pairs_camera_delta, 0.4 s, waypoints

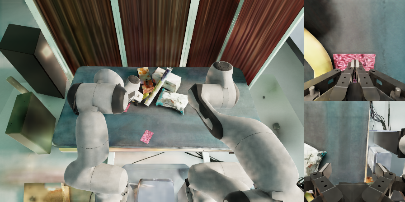R 268 55 949, 1 57 82, 1 82 -57, 85. L -188 33 1325, -26 48 84, -33 77 -55, 1. Camera 1128, -1 -57 -82

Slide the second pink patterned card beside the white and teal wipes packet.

L: position x=+31 y=+18 z=-9 rotation rx=+0.2 ry=+0.0 rz=+0.1 grip=-1
